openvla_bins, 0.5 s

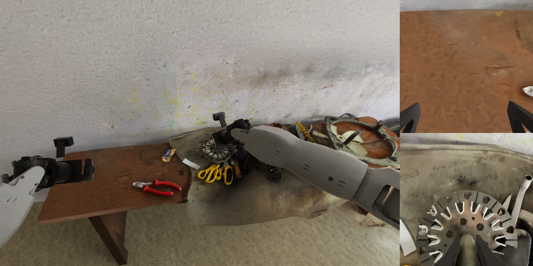R 78 36 834, -28 19 94, 91 -27 33, 17. L -402 128 659, -5 16 99, 99 -8 7, 89. Base. Camera 693, 0 -74 -67

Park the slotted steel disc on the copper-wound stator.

134 105 107 88 154 123 0 128 128 128 128 128 128 253 128 128 128
